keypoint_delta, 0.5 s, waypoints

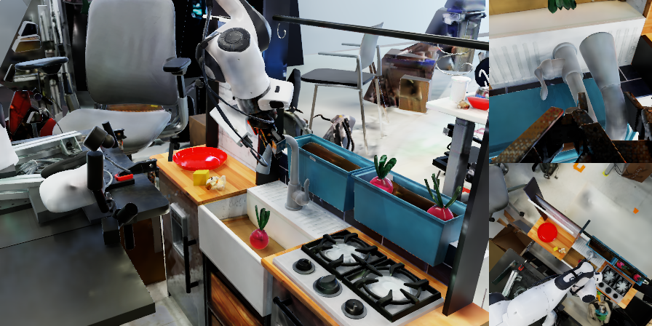R 73 443 1120, 28 86 42, -50 -24 83, 40. Camera 735, 0 39 92, 100 0 0

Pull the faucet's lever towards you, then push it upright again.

R485455480504502493496498507
